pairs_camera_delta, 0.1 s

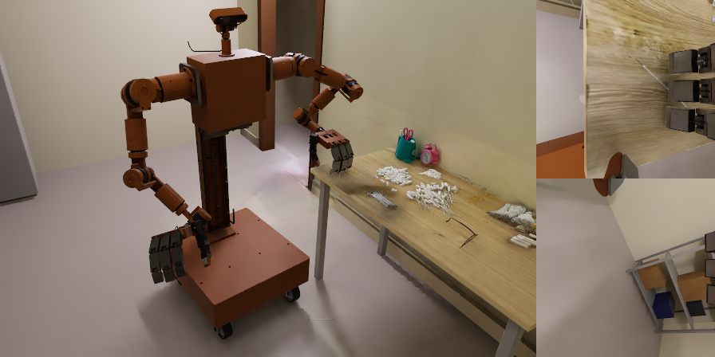R -258 313 1470, 46 89 4, 71 -39 59, 114, tips -129 -30 147, -226 -162 111, -205 -196 107, -176 -221 95. L 292 -66 2155, -19 82 54, 94 31 -15, 69, tips -134 55 132, -161 132 128, -139 161 122, -111 184 113. Base. Camera 987, 0 -88 -47

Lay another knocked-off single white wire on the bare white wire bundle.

R: position x=+0 y=+0 z=+0 thumb thumb_x=+0 thumb_y=+0 thumb_z=+0 index index_x=+1 index_y=+0 index_z=+1 middle middle_x=+0 middle_y=+0 middle_z=+0 ring ring_x=+0 ring_y=+0 ring_z=+0 | L: position x=-17 y=-16 z=+29 rotation rx=-0.5 ry=-11.1 rz=-5.1 grip=-1 thumb thumb_x=+0 thumb_y=+0 thumb_z=+0 index index_x=+0 index_y=+0 index_z=+0 middle middle_x=+0 middle_y=+0 middle_z=-1 ring ring_x=+0 ring_y=+0 ring_z=-1 | base forward=+0 left=+0 turn_left=+0.0
